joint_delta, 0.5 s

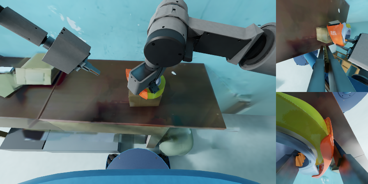R joints 27 100 -66 -81 -84 34, 417 -19 153, 14 14 -98, -68 74 1, 38. L joints -30 51 -84 -131 73 -45, 453 154 212, -1 -64 -77, -2 -77 64, 0. Base. Head 0 57. Camera 148 0 545, 54 0 -84, 0 -100 0

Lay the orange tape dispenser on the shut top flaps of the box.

R492499495492502502462 B500500500 E500500
